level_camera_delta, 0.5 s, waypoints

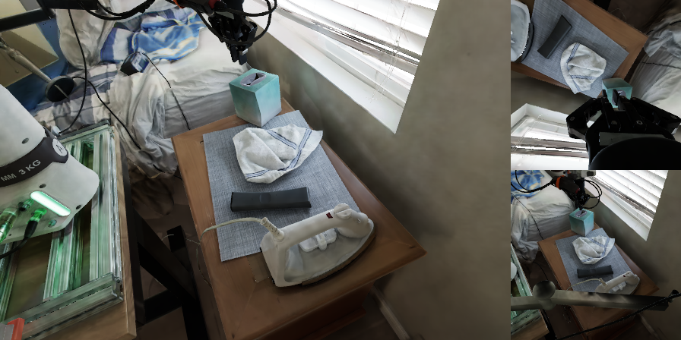R -79 279 616, 1 100 8, -71 -6 70, 20. Camera 542, -10 74 67, 99 14 0

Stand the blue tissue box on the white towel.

R512563616492496500499
